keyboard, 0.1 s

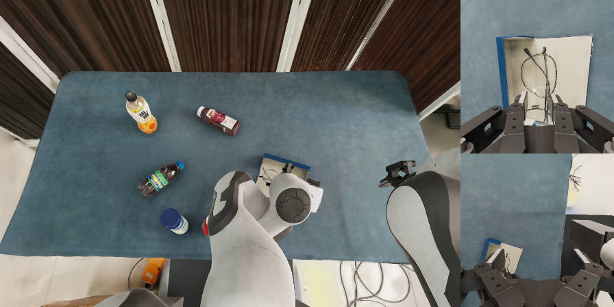R 344 559 113, 1 100 -1, 1 -1 -100, 85. L 166 798 243, 13 90 43, -29 45 -85, 27. Camera 863, 0 92 39, 100 0 0

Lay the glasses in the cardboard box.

L> d1 x27
